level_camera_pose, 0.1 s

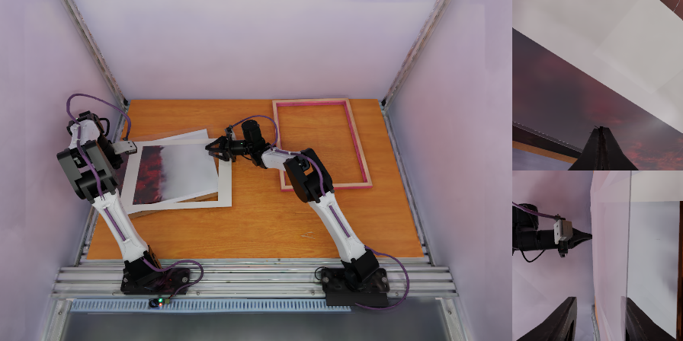R -165 907 619, -98 20 4, 20 98 -1, 29. L -519 944 571, -1 100 1, 60 2 -80, 0. Camera 967, 1 86 51, 100 -1 0
R459727405402520504520598499029 L370736393499600501560502420000

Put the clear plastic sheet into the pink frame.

R458727404402521504521598499030 L371738392500600500559500419000
